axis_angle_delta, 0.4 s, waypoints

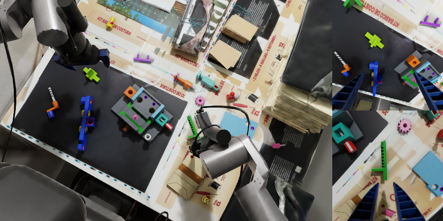R 365 -243 84, 19 18 -97, 71 -71 0, 29. L 408 200 169, -1 -9 -100, 50 -86 7, 102. Camera 229 -168 971, 19 10 -98, 44 -90 0

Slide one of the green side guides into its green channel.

right position: 0.5 1.0 -5.3; rotation: 0.40 0.46 0.79 1.1; gripper: 2.9
left position: 0.0 0.0 0.0
